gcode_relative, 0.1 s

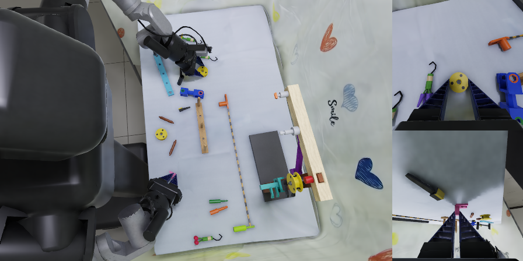R 178 -70 24, 31 50 -81, -84 54 0, 10. L 342 360 17, 63 -16 -76, -25 -97 0, 46. Camera 254 -169 970, 3 27 -96, 99 -12 0

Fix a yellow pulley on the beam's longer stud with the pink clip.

T1 G91 G1 X-0.9 Y-0.5 Z12.6 A-0.4 B0.3 C0.1 S0.0
T2 G91 G1 X0.0 Y-1.1 Z7.4 A0.0 B0.0 C0.0 S31.5
